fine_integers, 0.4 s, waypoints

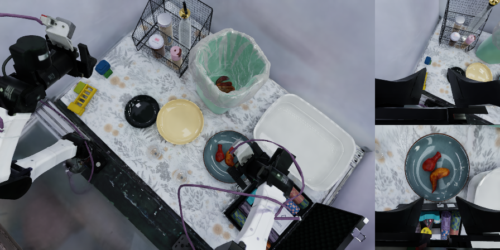R 371 -218 90, 9 50 -86, 99 -8 6, 91. L 263 396 326, 80 33 -50, 37 -93 -3, 59. Camera 188 -95 963, 18 16 -97, 66 -75 0
37126,-21802,9047,-20159,-18869,-6092,9141,26273,39599,32562,-25107,-4551,-14450,5858

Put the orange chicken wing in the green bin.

36154,-20875,7566,-19660,-19016,-5273,9138,25322,40675,30176,-25789,-5310,-13466,5942
